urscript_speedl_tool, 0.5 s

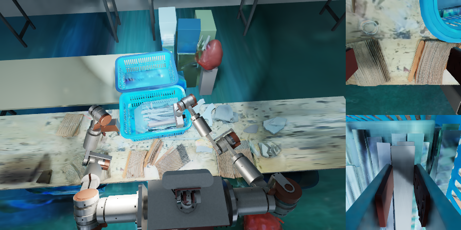R 7 1244 683, -8 97 21, 17 22 -96, 18. L -417 1140 532, 0 100 2, 100 0 6, 84. Camera 1402, -1 86 51, 100 2 0

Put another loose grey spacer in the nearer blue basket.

speedl(in_tool([0.001, 0.004, 0.016, 0.00, 0.00, 0.00]), a=5) # right
rq_move(164) # right
speedl(in_tool([0.000, 0.000, 0.000, 0.00, 0.00, 0.00]), a=5) # left
rq_move(0) # left
